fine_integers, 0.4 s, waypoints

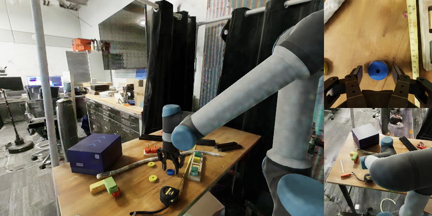R 435 51 22, 1 1 -100, -95 -31 -1, 51. Camera 16 471 461, 73 -64 -24, -66 -75 -1
43523,5107,2241,-25328,18439,-21,5140

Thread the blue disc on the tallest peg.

43439,5061,2089,-25357,18460,24,1130
